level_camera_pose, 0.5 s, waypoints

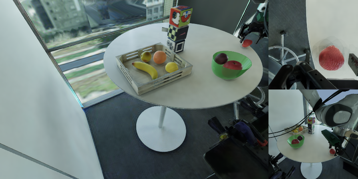R 651 416 729, 0 100 -3, -96 1 28, 71. Camera 449, -5 73 68, 100 7 0
R663604432500600497404501528071

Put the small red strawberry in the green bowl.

R662606433500600500404500528071
